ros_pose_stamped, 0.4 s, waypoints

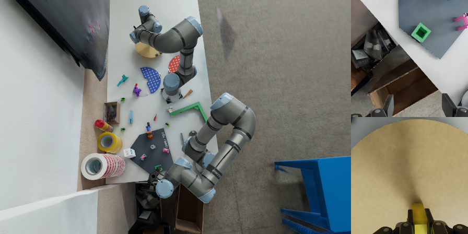R -14 -766 102, 0 0 -100, 16 -99 0, 19. L 297 299 272, 0 -1 -100, -87 -50 1, 66. Camera 219 244 1429, -11 -24 -96, -91 42 0
right_pose: {position: {x: -0.0135, y: -0.7655, z: 0.1020}, orientation: {x: 0.997, y: 0.083, z: 0.000, w: 0.000}}
right_gripper: {position: 0.0195}
left_pose: {position: {x: 0.2968, y: 0.2991, z: 0.2717}, orientation: {x: 0.866, y: -0.500, z: 0.000, w: 0.003}}
left_gripper: {position: 0.0663}

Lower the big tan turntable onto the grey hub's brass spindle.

right_pose: {position: {x: 0.0271, y: -0.6886, z: 0.1792}, orientation: {x: 0.974, y: 0.226, z: -0.001, w: 0.000}}
right_gripper: {position: 0.0004}
left_pose: {position: {x: 0.2968, y: 0.2991, z: 0.2718}, orientation: {x: 0.866, y: -0.500, z: 0.000, w: 0.003}}
